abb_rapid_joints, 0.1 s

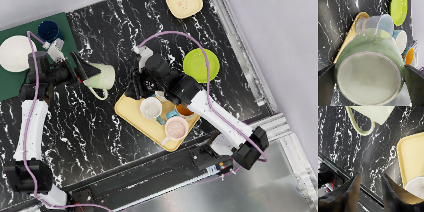R joints 28 76 72 -37 -21 32, 277 -68 251, 46 65 -60, 28 -75 -60, 29. L joints -18 108 94 -34 40 -31, 398 44 209, 29 -78 -56, -20 -62 76, 86. Camera -20 -58 1306, 20 -7 -98, -35 -94 0
T_ROB_R: MoveAbsJ [28.0,75.6,72.1,-37.0,-21.1,31.8], vmax, fine, tool0;
T_ROB_R: g_MoveTo 28.9;
T_ROB_L: MoveAbsJ [-18.1,107.9,93.9,-33.8,40.5,-31.2], vmax, fine, tool0;
T_ROB_L: g_MoveTo 86.5;

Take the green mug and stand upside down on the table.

T_ROB_R: MoveAbsJ [35.9,82.8,79.5,-59.4,-5.2,25.6], vmax, fine, tool0;
T_ROB_R: g_MoveTo 28.4;
T_ROB_L: MoveAbsJ [-21.5,111.2,101.4,-45.1,24.4,-14.9], vmax, fine, tool0;
T_ROB_L: g_MoveTo 45.7;
